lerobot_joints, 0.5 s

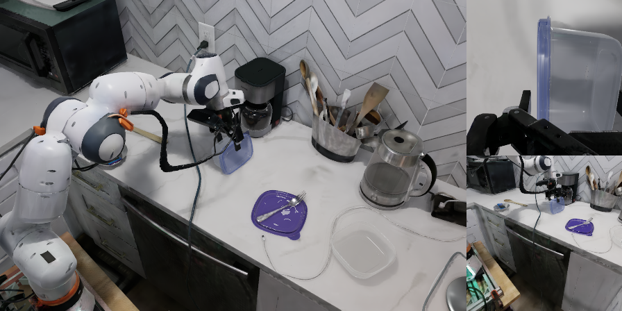R joints 4 27 1 -88 -18 114 12, 688 -1 72, 0 -28 -96, 0 96 -28, 83. Camera -45 -733 1055, 51 50 -70, 70 -72 0
{"j1.pos": 4.4, "j2.pos": 27.0, "j3.pos": 1.0, "j4.pos": -88.3, "j5.pos": -18.1, "j6.pos": 114.1, "j7.pos": 12.5, "grip.pos": 99}

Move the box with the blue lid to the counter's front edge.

{"j1.pos": 4.3, "j2.pos": 27.0, "j3.pos": 1.2, "j4.pos": -88.3, "j5.pos": -18.1, "j6.pos": 114.1, "j7.pos": 12.8, "grip.pos": 52}
